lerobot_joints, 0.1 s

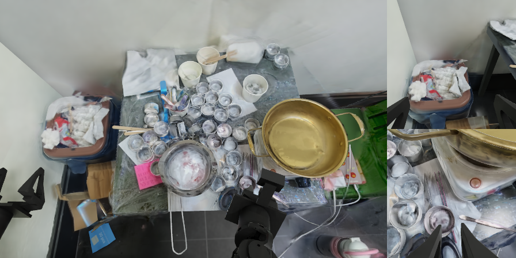R joints 23 -12 0 127 -45 -53 -47, 430 -293 58, 64 -22 -73, -33 -94 0, 21. L joints -30 3 3 -127 4 25 0, 453 250 100, 95 1 -32, 1 -100 -1, 89. Camera 366 -172 600, 37 5 -93, 3 -100 -4
{"right_j1.pos": 22.7, "right_j2.pos": -11.8, "right_j3.pos": 0.5, "right_j4.pos": 127.5, "right_j5.pos": -44.6, "right_j6.pos": -52.7, "right_j7.pos": -47.0, "right_grip.pos": 23, "left_j1.pos": -30.4, "left_j2.pos": 3.4, "left_j3.pos": 2.9, "left_j4.pos": -126.6, "left_j5.pos": 4.0, "left_j6.pos": 25.3, "left_j7.pos": -0.1, "left_grip.pos": 99}

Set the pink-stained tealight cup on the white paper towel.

{"right_j1.pos": 22.1, "right_j2.pos": -12.6, "right_j3.pos": 0.9, "right_j4.pos": 125.4, "right_j5.pos": -44.0, "right_j6.pos": -51.1, "right_j7.pos": -45.9, "right_grip.pos": 24, "left_j1.pos": -30.4, "left_j2.pos": 3.4, "left_j3.pos": 2.9, "left_j4.pos": -126.6, "left_j5.pos": 4.0, "left_j6.pos": 25.3, "left_j7.pos": -0.1, "left_grip.pos": 99}
